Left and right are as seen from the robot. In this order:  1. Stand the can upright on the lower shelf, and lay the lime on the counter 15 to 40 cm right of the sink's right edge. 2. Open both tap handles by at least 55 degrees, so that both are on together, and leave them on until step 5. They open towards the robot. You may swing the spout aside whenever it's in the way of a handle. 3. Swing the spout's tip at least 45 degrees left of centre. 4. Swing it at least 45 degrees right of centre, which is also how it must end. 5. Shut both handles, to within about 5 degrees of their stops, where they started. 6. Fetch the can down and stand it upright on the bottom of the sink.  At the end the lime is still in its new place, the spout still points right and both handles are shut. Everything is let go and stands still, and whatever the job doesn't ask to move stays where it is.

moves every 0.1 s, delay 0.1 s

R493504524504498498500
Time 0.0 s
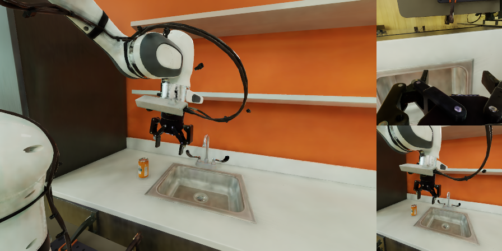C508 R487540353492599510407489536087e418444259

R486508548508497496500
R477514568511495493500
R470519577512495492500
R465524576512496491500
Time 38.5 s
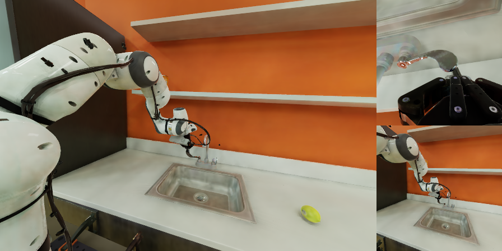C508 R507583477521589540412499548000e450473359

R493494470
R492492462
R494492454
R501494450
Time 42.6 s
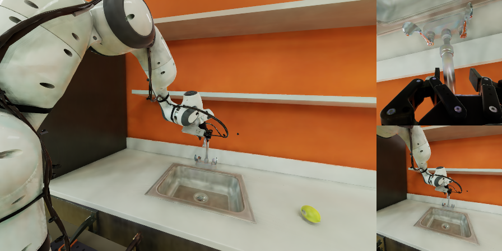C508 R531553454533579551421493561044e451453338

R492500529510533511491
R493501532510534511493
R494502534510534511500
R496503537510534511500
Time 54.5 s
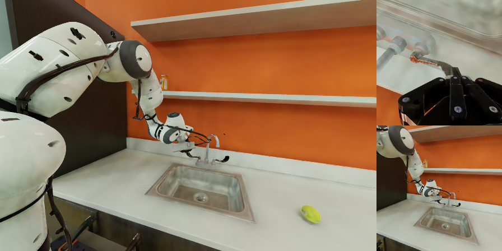C508 R506585467527583550404527506000e445468357

hold
hold
R501498501
R501498501
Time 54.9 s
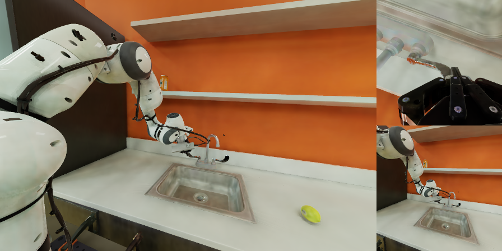C508 R506585467527583549404527506000e444466356

R501498501
R501498501
R501498501
R501498501
R501498501
R501498501
R493479483500500501500
R486460466500501502500
R478442449500500505500
R469432433500500508500
R461429425498500511500
R456429424497499512500
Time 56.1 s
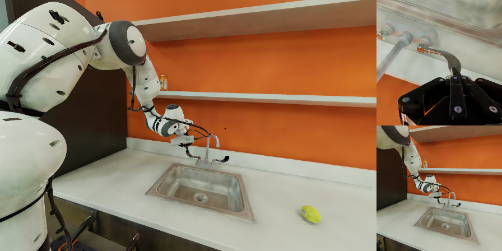C508 R504567459524582552403523509000e441455345

R453426434497498511500
R452425444498498511500
R453425457498499510514
R453427466498500509509
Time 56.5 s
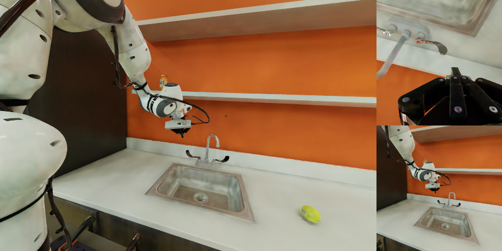C508 R493542449515584553401513508002e436442324

R456428473497501507524
R458429477497501506515
R461429481498502505533
R462428485498502505523
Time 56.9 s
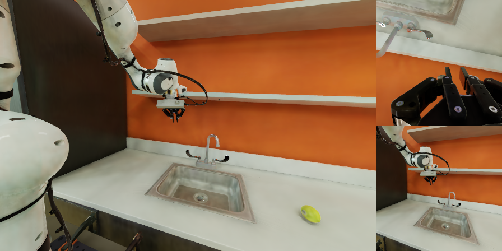C508 R482517446509584553401505509029e431436307

R463428488498502504533
R464429490498503503523
R465429491497503502533
R467430492497504501523
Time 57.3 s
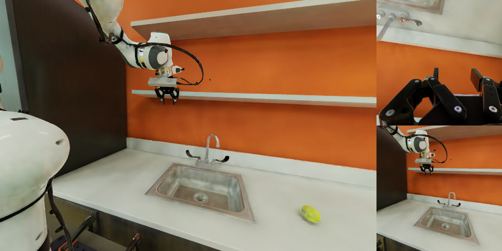C508 R471492445506584554401500511065e428435298

R468430493497505500522
R469430495497505500513
R471431503497505500506
R473432512497506499500
